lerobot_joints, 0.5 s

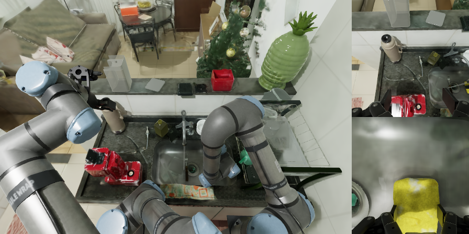R joints -60 -148 -132 10 90 27, 407 -188 -134, 1 0 -100, 5 -100 0, 68. L joints -44 -53 -110 -85 71 42, 372 340 548, 47 3 -88, 2 -100 -2, 87. Camera -51 22 1042, 62 4 -79, 3 -100 -3
{"right_j1.pos": -59.7, "right_j2.pos": -148.0, "right_j3.pos": -132.1, "right_j4.pos": 10.1, "right_j5.pos": 90.0, "right_j6.pos": 26.9, "right_grip.pos": 77, "left_j1.pos": -43.6, "left_j2.pos": -53.4, "left_j3.pos": -109.9, "left_j4.pos": -85.3, "left_j5.pos": 71.1, "left_j6.pos": 41.6, "left_grip.pos": 100}

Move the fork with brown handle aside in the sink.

{"right_j1.pos": -58.7, "right_j2.pos": -137.9, "right_j3.pos": -135.8, "right_j4.pos": 3.9, "right_j5.pos": 90.0, "right_j6.pos": 28.1, "right_grip.pos": 95, "left_j1.pos": -43.6, "left_j2.pos": -53.4, "left_j3.pos": -109.9, "left_j4.pos": -85.3, "left_j5.pos": 71.1, "left_j6.pos": 41.6, "left_grip.pos": 100}
